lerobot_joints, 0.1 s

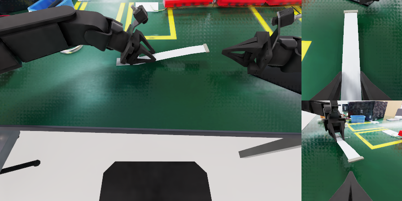R joints -47 63 60 -95 -64 42 2, 534 -192 55, 32 92 -21, 94 -33 0, 0. L joints 70 -39 -84 90 70 -35 -25, 553 24 24, 5 -84 -53, -100 -6 0, 31. Torso joints 140. Base. Camera 220 27 321, 50 0 -87, 0 -100 0
{"right_j1.pos": -47.0, "right_j2.pos": 63.0, "right_j3.pos": 59.5, "right_j4.pos": -94.9, "right_j5.pos": -64.3, "right_j6.pos": 42.3, "right_j7.pos": 2.4, "right_grip.pos": 0, "left_j1.pos": 70.1, "left_j2.pos": -38.5, "left_j3.pos": -83.6, "left_j4.pos": 89.7, "left_j5.pos": 70.4, "left_j6.pos": -35.2, "left_j7.pos": -24.9, "left_grip.pos": 31, "t1.pos": 140.0, "forward.pos": 0.0, "left.pos": 0.0, "turn_left.pos": 0.0}

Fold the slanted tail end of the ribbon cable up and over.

{"right_j1.pos": -47.0, "right_j2.pos": 63.0, "right_j3.pos": 59.5, "right_j4.pos": -94.9, "right_j5.pos": -64.3, "right_j6.pos": 42.3, "right_j7.pos": 2.4, "right_grip.pos": 0, "left_j1.pos": 68.5, "left_j2.pos": -40.0, "left_j3.pos": -81.9, "left_j4.pos": 89.4, "left_j5.pos": 68.8, "left_j6.pos": -36.2, "left_j7.pos": -20.4, "left_grip.pos": 27, "t1.pos": 140.0, "forward.pos": 0.0, "left.pos": 0.0, "turn_left.pos": 0.0}
